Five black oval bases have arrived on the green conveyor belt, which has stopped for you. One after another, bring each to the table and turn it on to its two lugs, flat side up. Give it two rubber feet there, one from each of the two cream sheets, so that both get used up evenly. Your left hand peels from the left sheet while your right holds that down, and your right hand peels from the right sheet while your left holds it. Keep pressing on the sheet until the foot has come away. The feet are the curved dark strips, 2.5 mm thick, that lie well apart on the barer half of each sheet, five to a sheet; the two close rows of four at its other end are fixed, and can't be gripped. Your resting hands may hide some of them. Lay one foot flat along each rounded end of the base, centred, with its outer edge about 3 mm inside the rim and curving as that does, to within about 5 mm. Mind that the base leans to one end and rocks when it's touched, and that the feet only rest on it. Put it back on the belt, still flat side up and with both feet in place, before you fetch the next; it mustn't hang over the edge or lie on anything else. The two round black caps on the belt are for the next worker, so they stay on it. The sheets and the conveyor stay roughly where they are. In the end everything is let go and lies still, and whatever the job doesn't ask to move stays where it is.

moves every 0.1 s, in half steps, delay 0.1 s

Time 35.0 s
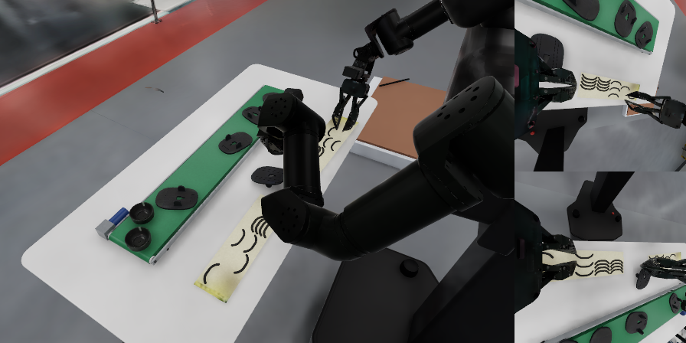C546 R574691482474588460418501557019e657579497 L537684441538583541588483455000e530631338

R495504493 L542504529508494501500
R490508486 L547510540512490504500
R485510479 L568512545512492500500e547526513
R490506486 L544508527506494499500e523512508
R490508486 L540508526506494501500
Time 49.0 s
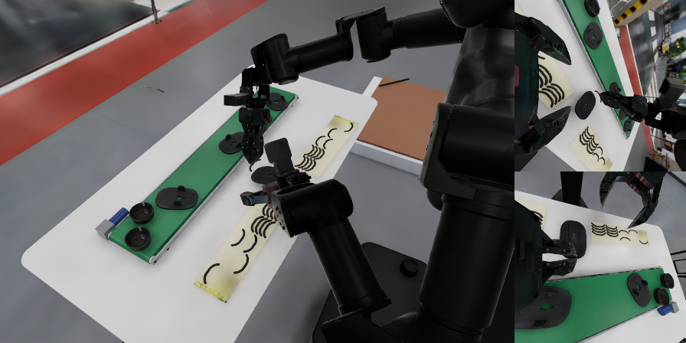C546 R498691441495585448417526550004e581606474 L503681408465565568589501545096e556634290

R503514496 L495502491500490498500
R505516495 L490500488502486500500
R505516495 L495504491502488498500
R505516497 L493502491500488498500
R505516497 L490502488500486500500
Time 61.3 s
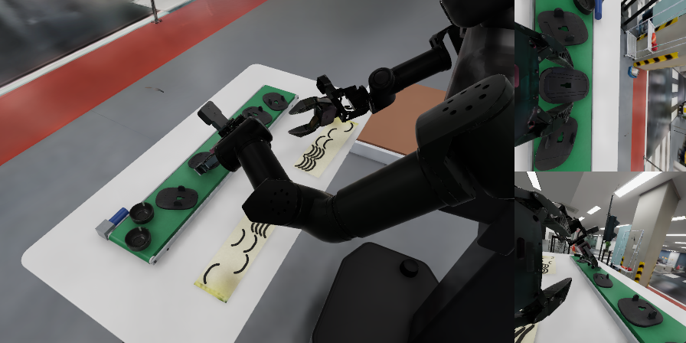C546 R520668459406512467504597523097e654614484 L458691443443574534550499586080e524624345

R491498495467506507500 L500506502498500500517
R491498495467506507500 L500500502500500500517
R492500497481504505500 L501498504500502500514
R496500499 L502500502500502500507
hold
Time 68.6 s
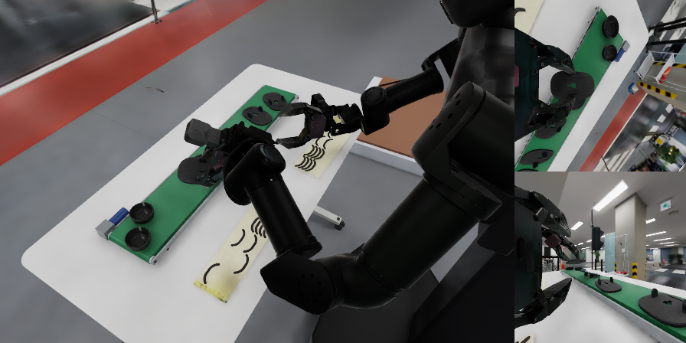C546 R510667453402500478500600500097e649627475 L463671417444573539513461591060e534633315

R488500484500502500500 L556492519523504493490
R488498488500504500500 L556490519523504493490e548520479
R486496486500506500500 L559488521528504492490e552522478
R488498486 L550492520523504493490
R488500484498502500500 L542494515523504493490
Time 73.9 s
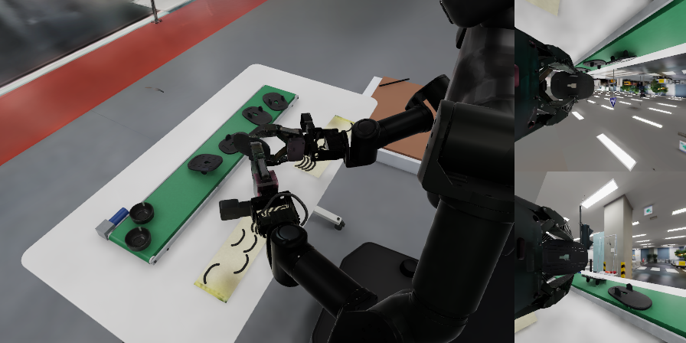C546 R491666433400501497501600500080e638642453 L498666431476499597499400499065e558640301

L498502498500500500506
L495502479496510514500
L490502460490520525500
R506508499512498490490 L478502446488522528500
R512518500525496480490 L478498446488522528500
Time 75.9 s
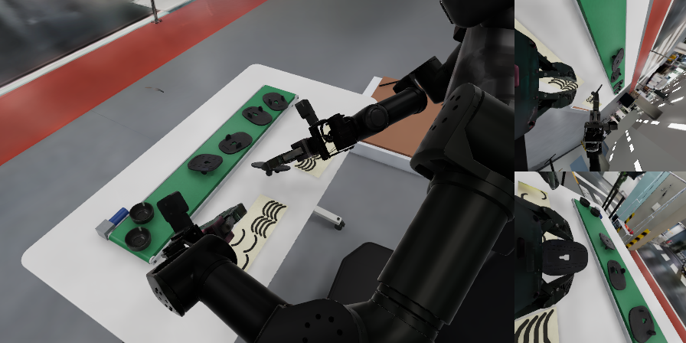C546 R507690434424564511550547573080e632636466 L489674384534542584579439498019e527610284

R497516504532494479490 L491522450490524529500
R496514501530492478490 L492526460488524526500
R495512505530494476490 L493528467488524526500
R493510505532494477490 L495524479490524527500
R494510501532494479490 L497524483490524529500
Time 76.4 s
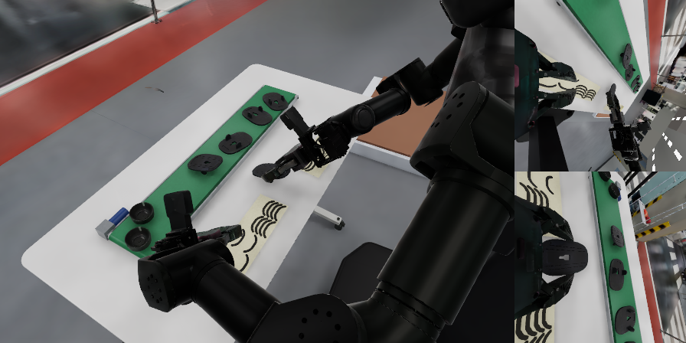C546 R508695434437573525553517583080e621636465 L487680374538558572590458486019e526607283

R496512501518496489490e471506477 L499518494490524529500
R494512501e497508483 L499516496490524527500
R501518506 L498514500490526527500e499502504
R501516504 L500514500490524529500
R501510504 L505504507496514516500
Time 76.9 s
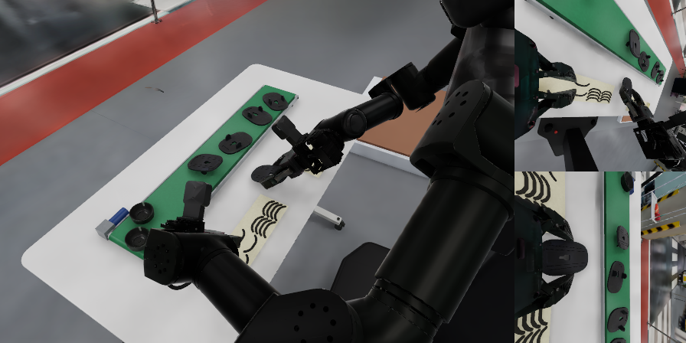C546 R508698434443575533551500586080e614638461 L486687371534576555593482468019e525606283

R502510502 L506506501496514514500
R502512502 L498512498491518521500
R502512502 L500508502493516517500
R502508502500502498517 L502508502493516517500
R502504502500502498517 L500512500493518521500
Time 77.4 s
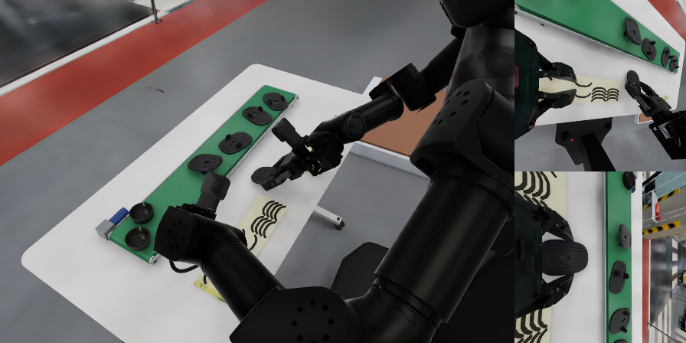C546 R508700434443575534551500586081e614638460 L486689371529584545589493456019e524605283

R502502502500500500515 L502506502495516517500
R501502504500500500508e507506493 L502502502497508508500
R501502504e507506493
hold
hold
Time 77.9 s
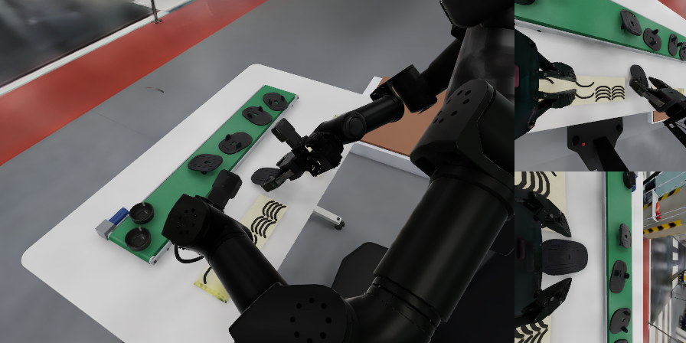C546 R508700434443575534551500586097e615639459 L486691371524588540586500449019e524605283

hold
hold
hold
hold
hold
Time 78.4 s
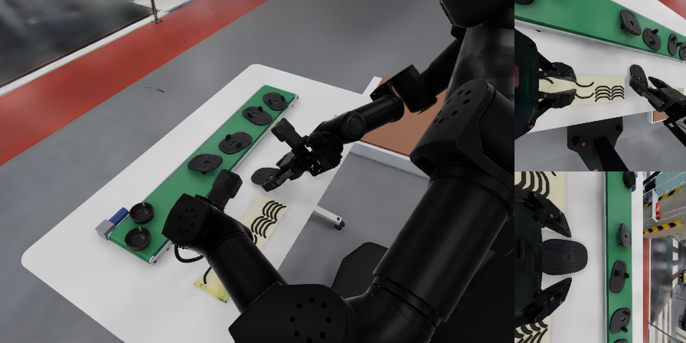C546 R508700435443575534551500586097e615638459 L487691371524588540586500449019e524605283

hold
R494472499
R490446500
R479430491499484504500
R477434480499468504500
R479458468501464504460
R475474452501464506460e486490512
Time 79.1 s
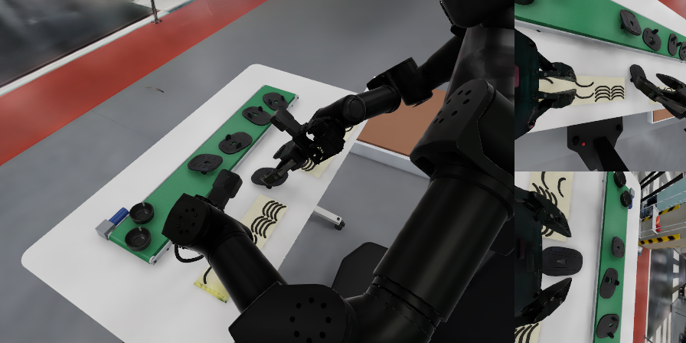C546 R505689431439575524538501593095e613635464 L487691371524588540586500449019e524605283

R483496439501464504460e486494502
R483502437499464504460
R483506437502464502460
R484508443502464502460
R483508439501462504462 L507506509
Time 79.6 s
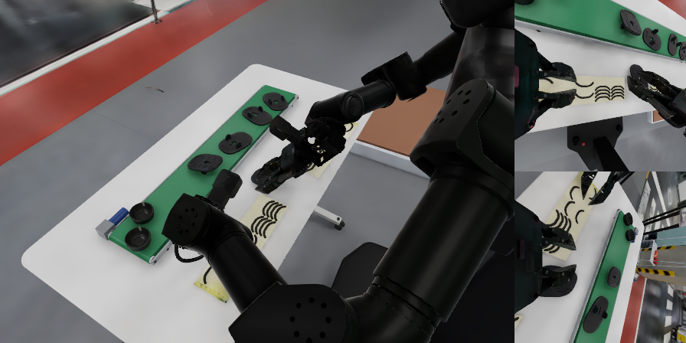C546 R501688416432573505509502600039e609633466 L487691371524588540586500449019e524605283

R485510441501464504475 L513512520500498498500
R486518443502464502489 L520516529
R486526447502464502500 L520520527
R490532470502464502500 L515520521
R494532485502464502500 L512520514500498500500
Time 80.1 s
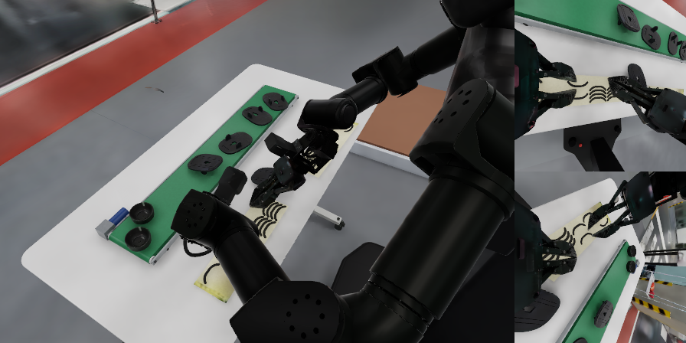C546 R498693398433571478471503596000e601629467 L490694377525588541586499449019e524608286

R495526505503466505500 L505518505
R497520506501464504500 L506516503
R498518510502480502500 L502514500
R496516514 L502514500
R499516504 L502516498
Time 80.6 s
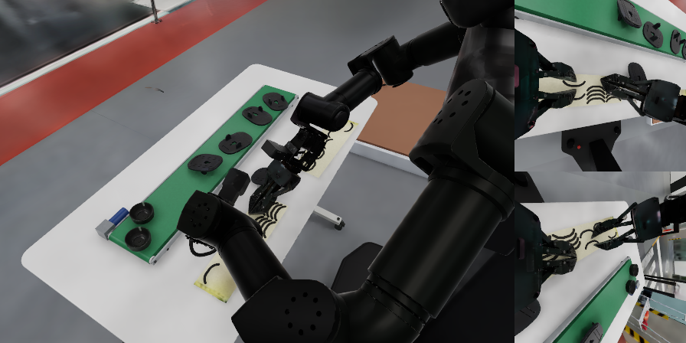C546 R497698397439569461447501585000e598624472 L491697378524588541586499450019e524610287

R502516500 L502516498
R502510498 L502510498500498500490
R504508501 L500504498500498500490
R506508501 L502504498500500500489
R506508503 L500504498500500500494
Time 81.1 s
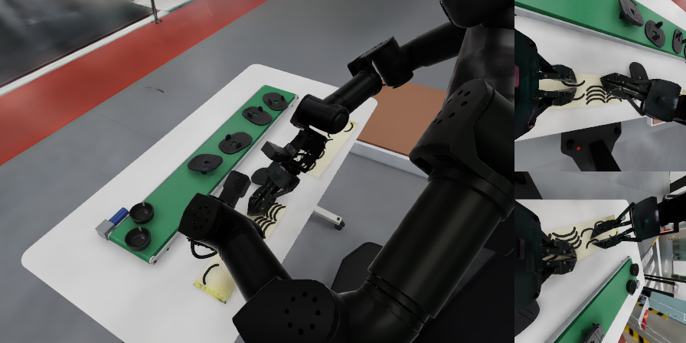C546 R496700397438568461448501585000e598624471 L491699379524588541587500450010e524611288

R506508503 L501504496500500500492
R506508501e505508495 L501504496500500500495
R506508501e505508495 L501500496
R506508501 L501494496
R506508501 L501486496
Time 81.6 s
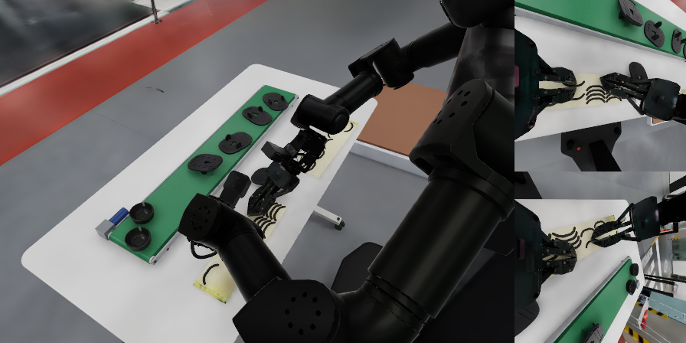C546 R496700397438568461448501585000e599625471 L491699379524588541587500450004e524611288

R506508503 L498478500
R506508503 L496470501
R506508503 L496462501
R506508503 L496462501
R506508503 L494466501
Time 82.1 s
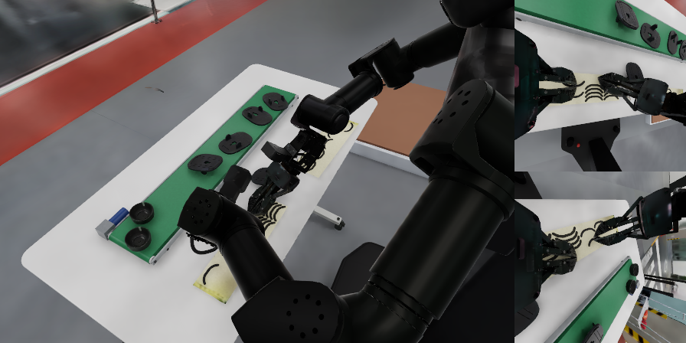C546 R496700397438568461448501585000e599625471 L492693378524588541587499450004e524608286

R506508503 L494470501
R506508503 L494480499
R506492503 L496474499
R506478503 L498464500
R500478502 L495470503
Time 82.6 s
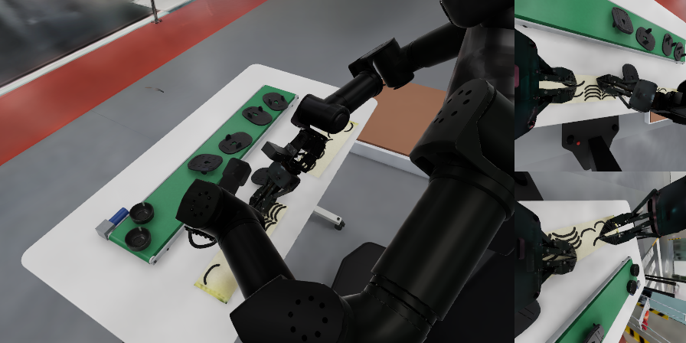C546 R498700397439569461448501585000e599625471 L492688378524588541587499450004e524606285

R490480500 L496486501
R490484500 L496496499
R490486498 L496496499
R490486500 L496496499
R492490501 L498496502
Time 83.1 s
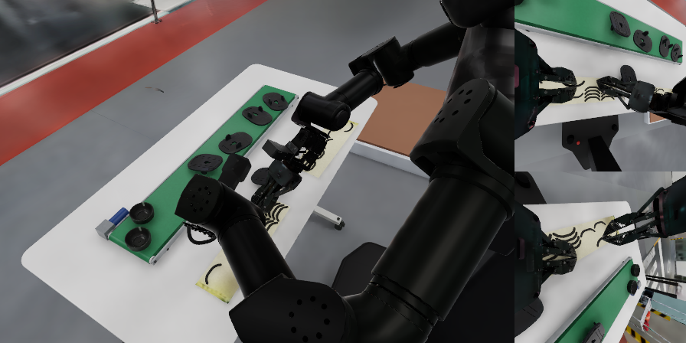C546 R498699397440570462447501585000e599624472 L492685378524588541587499450004e523605284

R494492499 L498496502
hold
hold
hold
hold
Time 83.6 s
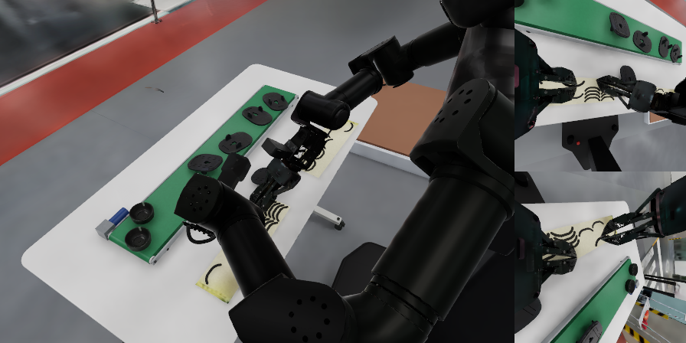C546 R497697397439569462448501585000e599624472 L491685378524588541587500450004e523605284

R502470500502496498519
R502440500505494497519
R507430521504494499517 L502488502
R522442540502494498507 L503476505498500498497
R531456551504496499500 L503470509499500496497
R535472552504496499500 L507478521
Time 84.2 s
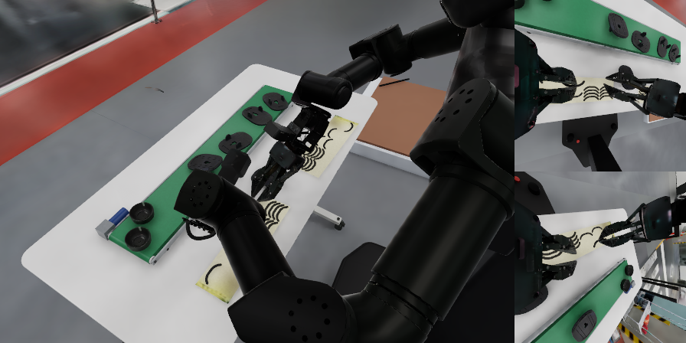C546 R500686401443572461444501583019e599619477 L492683378525588540587499450004e523604284

R542490555502494498500 L515486533498500498497
R547502562503496496500 L523488538
R530502541 L516494527
R529500537502496498500 L514498524498500498497
R539502547502494498500 L518500529497500495497
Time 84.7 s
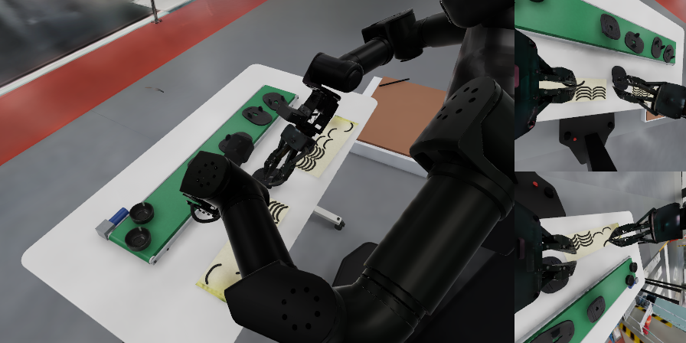C546 R509683414445574461442500581019e608612487 L495678384526588540587497450004e521606288

R547506564e559480527 L524498540
R532504539502498498500e540492514 L516500527
R533504535501496496500 L516500525500502498497
R539502547502494498500 L517500531499500496497
R547506564505498497500 L523500538
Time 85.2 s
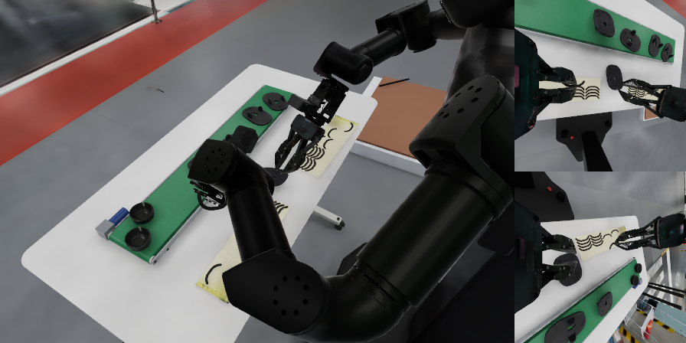C546 R519683425448575459437500578019e619607493 L499678392529588538586493450004e519609294

R533504537 L514500524
R530502539502496498500 L514500524498500498497
R539502549502494498500 L517500531496500497497
R549506564503496496500 L522500540499502496497
R533504537 L514500524
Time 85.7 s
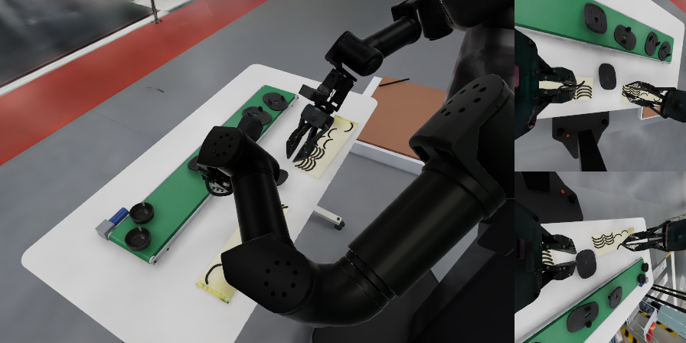C546 R529683437451577459435499576019e630600497 L503677399531588537586490450004e517612300

R532506541502498498500 L513502522
R541504547502496498500 L518502529496500497497
R551508562505498497500 L524500540
R535506538 L514500526
R535506538501498496500 L512500524498500498497
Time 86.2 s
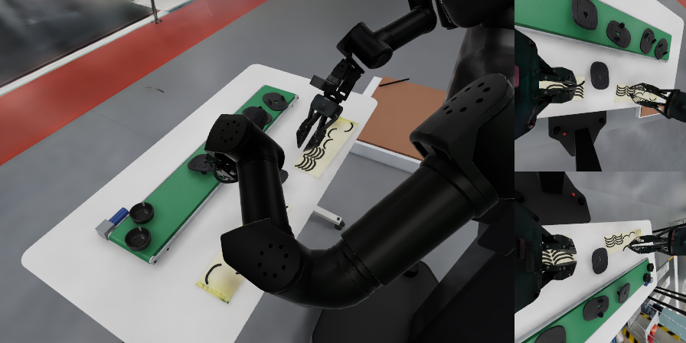C546 R537683449453578459433498574019e640593499 L507677406533587536586488450004e516614308

R544506545501494496500 L516500529499500496497
R550510566505496495500 L523498538499500496497
R534508542 L515502523
R532506541 L514500524498502498497
R543506547501496496500 L516502529
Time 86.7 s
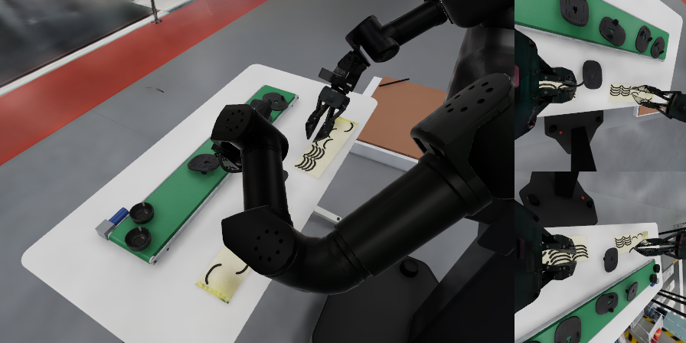C546 R545684459456580459430498572019e647588499 L510676413535587535586486450004e515615314

R554510567505496495500 L521500538498500498497
R534508542 L514502524
R536508542503498496500 L516500531498500498497
R543506547503494496500 L522500542497500495497
R535508546 L521500536
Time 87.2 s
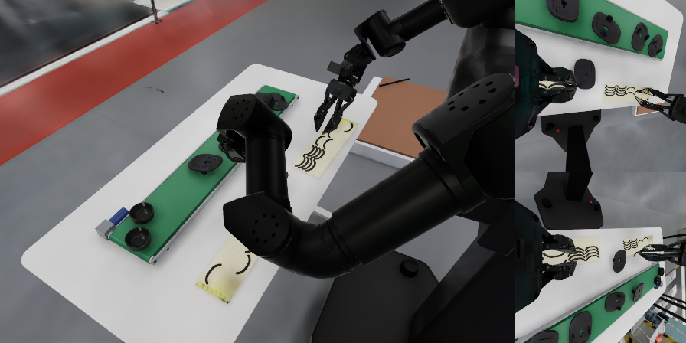C546 R554684469459581458427499568019e653583498 L514676419537587534585483451004e515616321

R531508535503498494500 L516508525498500498497
R533508535503494494500 L516514525497500495497
R532510543505494495500 L520520525497500495497
R529512535505494495500 L516522517497500495497
R525512524503494494500 L511524506497500495497
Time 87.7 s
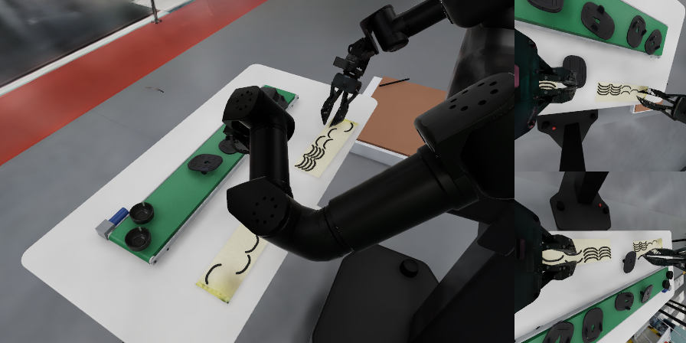C546 R562685480463583459424499565019e656580497 L519678427540586532584479451004e515617330

R521514521503494494500 L510524502497502495497
R516516517505494495500 L510522500497502493497
R512516512503492494500 L510522500497500493497
R509516505503492494500 L508520499
R505516507505494497500 L508520499
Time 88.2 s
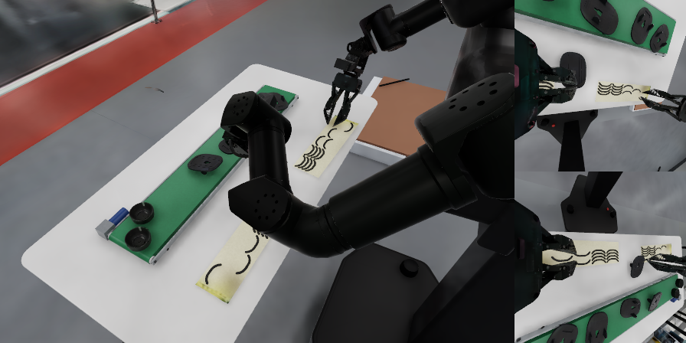C546 R566688484470586459420500559019e655581498 L520682428544585530583474451004e516618332

R504512503 L508516501
R504514503503496496500 L506516499
R504516501503494496500 L506516499
R502512500 L506516499
R504508503 L504510499
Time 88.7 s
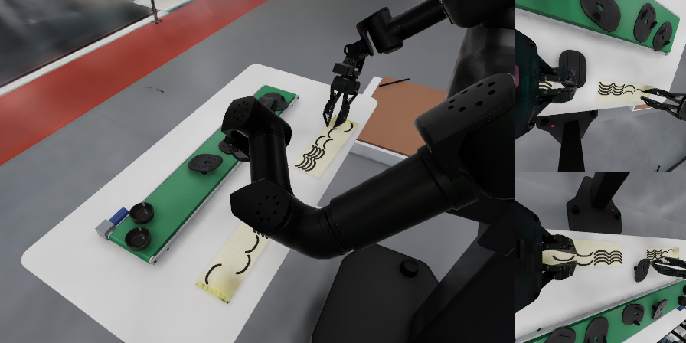C546 R566691485473588460417500556019e653583498 L521685428544585530583474451004e517619332

R504504501 L504506501
R504504501 L504506501
R504504501 L504506501
R504504501 L504504501
R504502499
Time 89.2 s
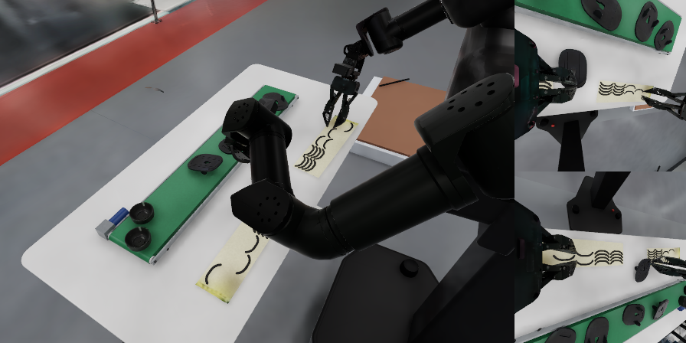C546 R566691485474588460417500556019e653583498 L521686427544585530583474451004e517620332

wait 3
L502506498
L502510498
L505510497
L503508496
L502504498498502500514
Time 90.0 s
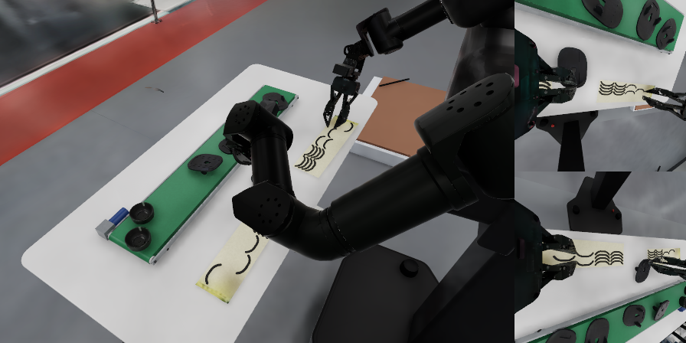C546 R567691485474588460417500556019e653583498 L522688427544585530583474451004e518620332

L500502498500502500513
L501472506500500500510
L504446513
L525458534506496503500
L548486546512494504500
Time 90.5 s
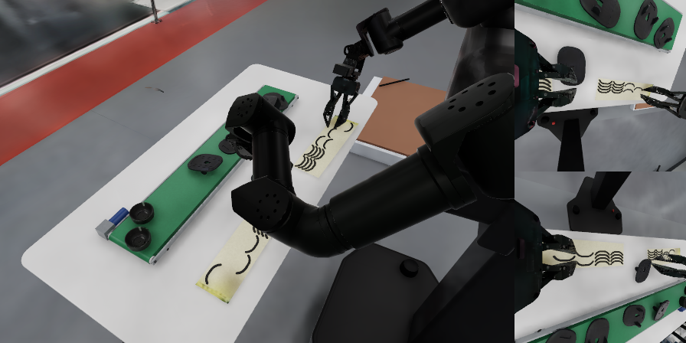C546 R567691485474588460417500556019e653583498 L523683429544585529584474452015e518620333

L564504544512492502500
L538502526508494501500
L538504526508494501485
L543510535510490503485
L566512543512492500490
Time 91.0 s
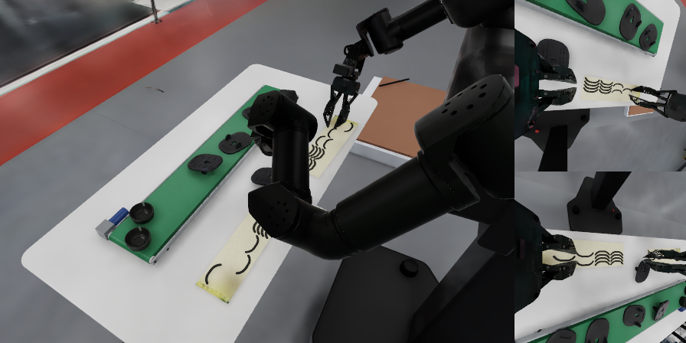C546 R567691485474588460417500556019e653583498 L532684437538584538587480455010e523625336

L542508527508496499500
R495504493 L539510524508494501500
R492508485 L543512537510490503500
R489510478 L567514541510492500500
R492506485 L541508524508494499500
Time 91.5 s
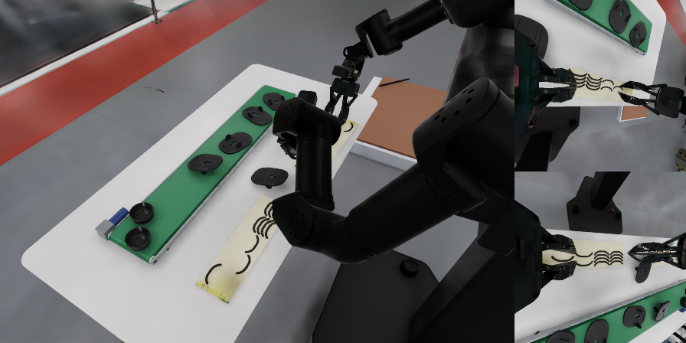C546 R566692484474588461417500556019e653583498 L545687446534581548590486460000e534633338

R489510482 L539514524510492502500
R486518476 L541522535514488504500e550526493
R488514474 L547518525510492500500e537518496
R493512483 L527524510510492502500
R492514487 L515530510516488504500
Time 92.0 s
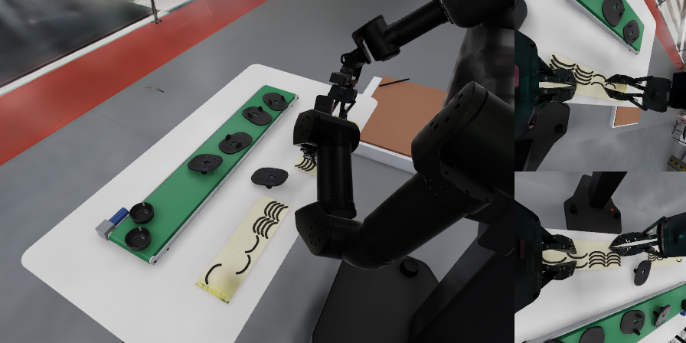C546 R564695479474588460417501556019e650586498 L556691454528577558594492466000e545640338

R494516489 L514532500516484504500
R495514493 L505528497516484504500
R496514499 L503520496510492502500
R498514498 L499520494e494498487
R498512500 L492516497e483496495
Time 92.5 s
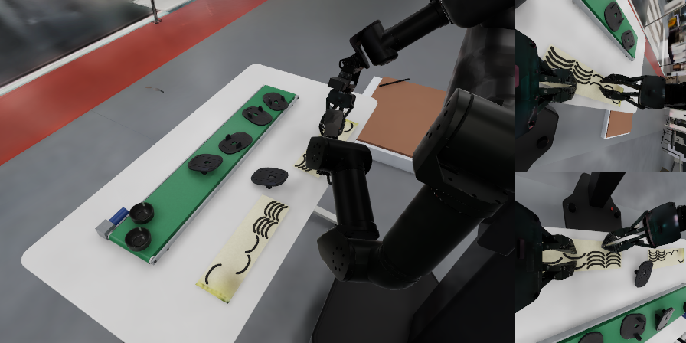C546 R563698477474588460417501555019e649588498 L558697456518569570597500475000e556644330

R498512500 L492516497
R498508500500500500490 L496512497
R498502500500500498490 L496508497
R498502500500500498490 L497508495
R500504498500500500495 L497508495
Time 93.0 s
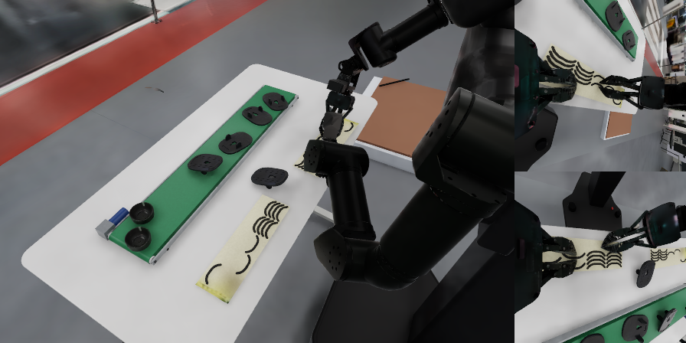C546 R563700477474588461417501556011e648589498 L558699456518568571597500476000e554644329

R502504498500498500492 L497508493e482494497
R502502498500498500495 L497508493e480494497
R502498498 L495508493
R502494498 L495508493
R502486498 L497506495
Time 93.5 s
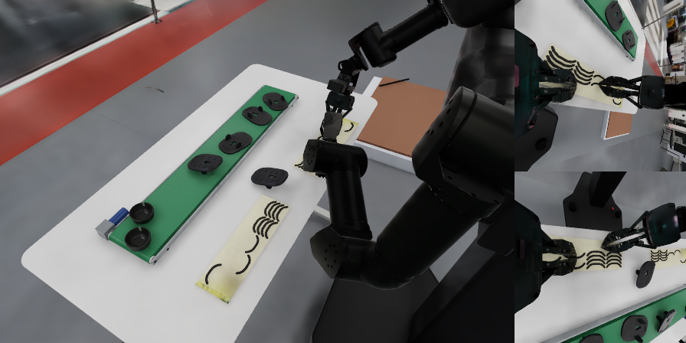C546 R563700477475588461416500555004e648589498 L558699456518568571597500475000e552643329

R498478500 L497506495
R493468503 L497506495
R491462503 L497506495
R491460503 L497506495e482494497
R491462503 L497506495e480494497
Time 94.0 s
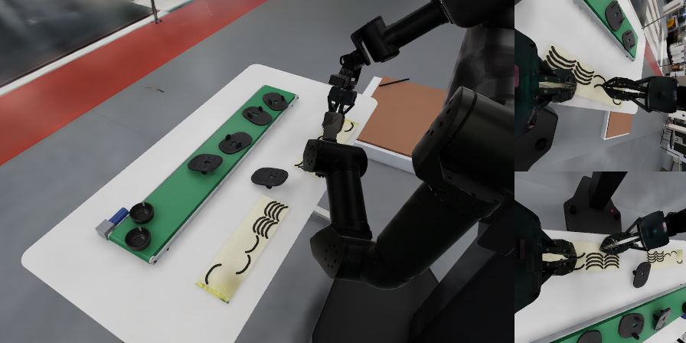C546 R564694477475588460416501555004e650586498 L558699456518568571597500476000e552643329

R491470503 L497506493
R493468503 L495492505
R494460501 L493476519
R493470503 L493478517
R491486503 L500480514
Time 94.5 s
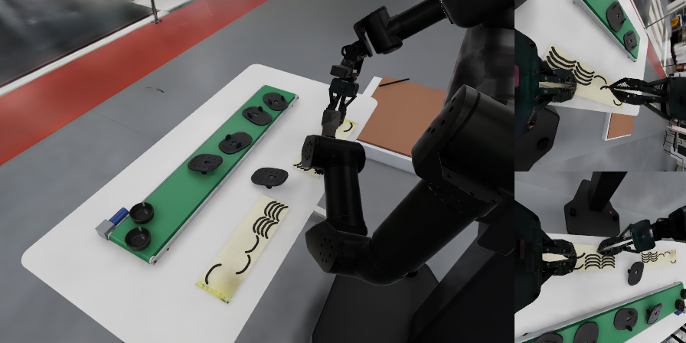C546 R564687477475588460416501555004e652583498 L556698457517570569597500476000e549642331

R496496501 L503486509
R494496501 L505486509
R494496501 L505486509
R496496501 L505486509
R496496501 L501488508
R496498501 L501492504
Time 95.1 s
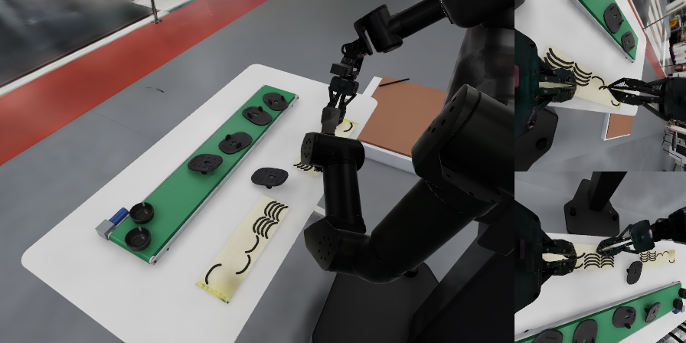C546 R563686477475588461416501555004e653582498 L556697458517570570597500476000e549642332

L502496502
hold
hold
hold
R487492492498500498497 L496472497500492500500
R472486484497500495497 L494442497502484500500
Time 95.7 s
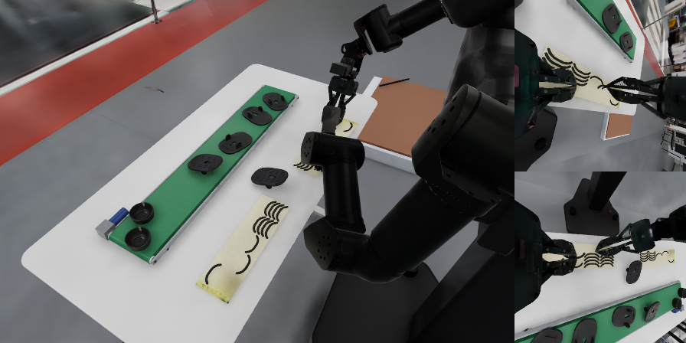C546 R563686477475588460417501555004e652583498 L556695458516570570597500477000e549642332

R453490475497498495497 L482436483504484499500
R444498467 L469452465502486498500
R440502467498500498497 L452466454500486500500
R440504467496500497497 L452478454502488498500
R434504466496498497497 L447492447502488500500e492494446
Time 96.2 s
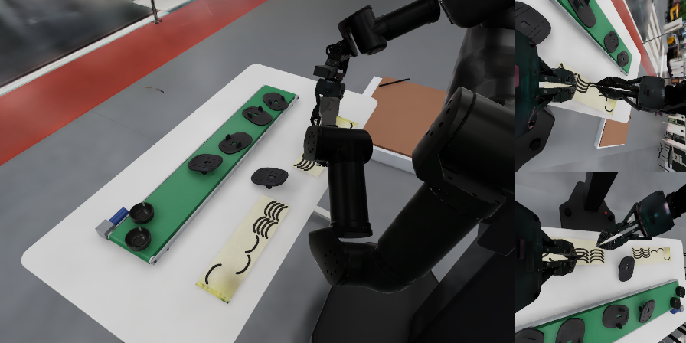C546 R552685471478588458416505555004e643588499 L550684452508568572599500488000e551643327

R434504466499498496497 L446502443500486500500e492494444
R457502479 L465498466500492500500
R457502479498500498497 L467498467500492500500
R447506476 L458498457500490498500
R433502461498498498497 L446500445500486500500
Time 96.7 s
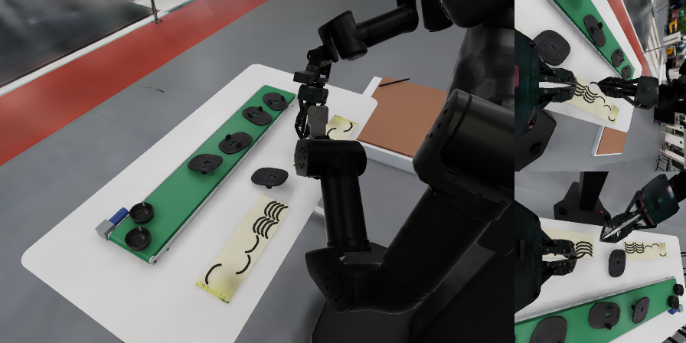C546 R538686463482588456416509554004e628596498 L538682441501568573600501498000e550642316

R459502477 L465500464500492500500
R459504479498500498497e460524484 L469500465500492500540
R449508474e447530478 L458498455502490498540
R436506458496500497497 L446500445502488498540
R463506476 L465502462500492500540
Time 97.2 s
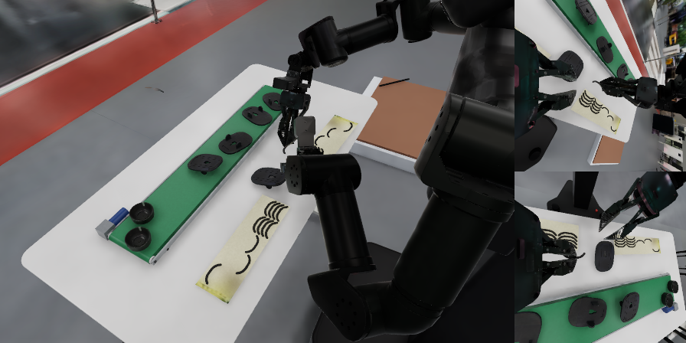C546 R524687455484588455416512553004e614602494 L527682430495567574600501507031e551640306

R460504482500500498497 L467500465500490500540
R449506476499500496497 L458498455500488500540
R443504465497498495497 L449500450500486500535
R445506473499498496497 L453500452500484500522
R445506473499498494497 L453500450500482500512
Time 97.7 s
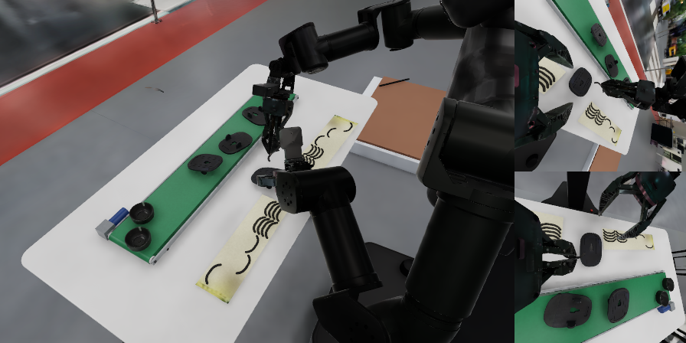C546 R512688448487587452416516552004e599605488 L517682419487567573599501517088e554637298

R449506474497500493497 L458500455502482500500
R457506477497500495497 L464500460502482500500
R470510485499500496497 L473502467500480498500
R476510486499498494497 L478500474502480498500
R483514489497498493497 L485500481502482498500
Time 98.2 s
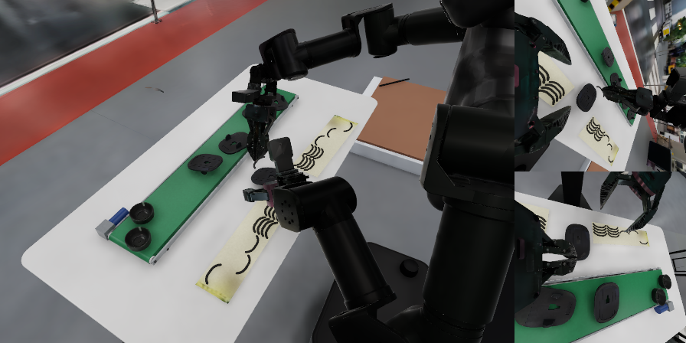C546 R501689441492586450416521551004e586606479 L507681410475566571595501533096e560637293

R487516492497500493497 L487502482502482500500
R494518497497500493497 L488500486502480500500
R497516495497498493497 L490502486502480498500
R500512500 L495502491500490498500
R502512500 L496504489500490498500
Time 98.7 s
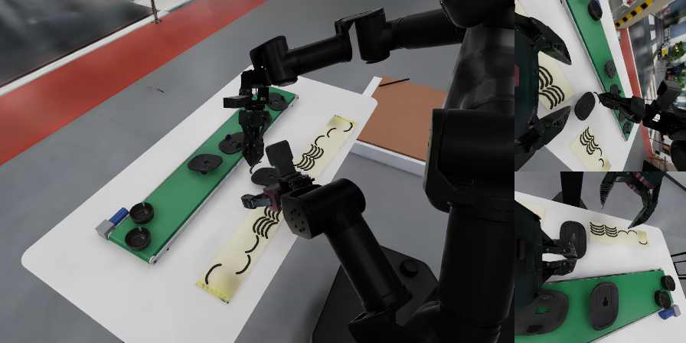C546 R499692439497585447417527549004e580606473 L503681407464564568588500547096e569640295

R504514501 L490500488500486500500
R504514499 L495502491500488500500
R507516497 L495502491500488500500
R506518499 L492502489502484498500
R508516499 L496502489502488498500
